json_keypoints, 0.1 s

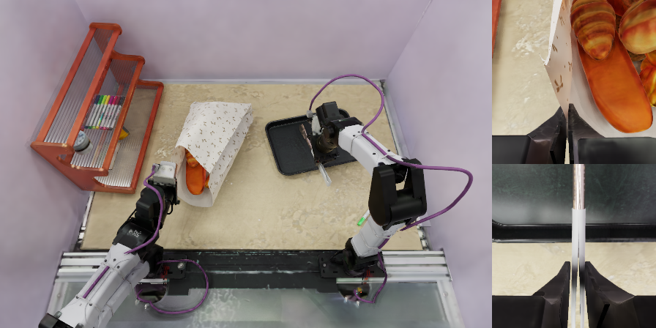R 332 -229 76, 28 6 -96, 22 -98 0, 13. L 241 250 120, 93 -9 -35, -12 -99 -7, 2. Camera -155 24 977, 47 -1 -88, -1 -100 0
{"right": {"points": [298.7, -236.7, 190.5, 328.9, -213.1, 75.6, 336.0, -245.2, 75.6]}, "left": {"points": [128.7, 261.1, 161.6, 239.2, 239.3, 118.7, 241.9, 261.5, 120.3]}}

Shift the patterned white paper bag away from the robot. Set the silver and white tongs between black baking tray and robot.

{"right": {"points": [300.2, -236.1, 216.8, 342.4, -216.9, 105.6, 346.7, -236.4, 105.7]}, "left": {"points": [125.7, 262.2, 166.9, 235.5, 244.3, 120.9, 237.7, 264.1, 122.6]}}
